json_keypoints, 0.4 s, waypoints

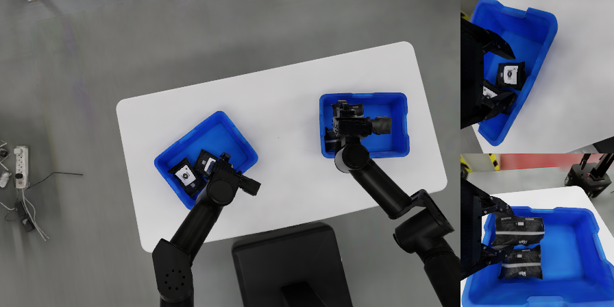R 598 -226 69, 30 -21 -93, -92 17 -34, 66. L 495 255 45, 11 13 -98, -79 62 0, 88. Camera 459 209 1233, 7 -1 -100, -21 -98 0
{"right": {"points": [562.1, -201.2, 181.1, 638.1, -233.4, 84.0, 558.9, -218.6, 54.9]}, "left": {"points": [481.9, 239.3, 163.3, 452.6, 288.9, 45.0, 537.7, 222.0, 45.3]}}

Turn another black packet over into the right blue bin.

{"right": {"points": [561.6, -202.6, 150.1, 630.6, -233.3, 50.4, 565.3, -220.9, 26.4]}, "left": {"points": [484.0, 242.0, 134.6, 456.1, 290.2, 16.2, 538.3, 226.2, 16.6]}}
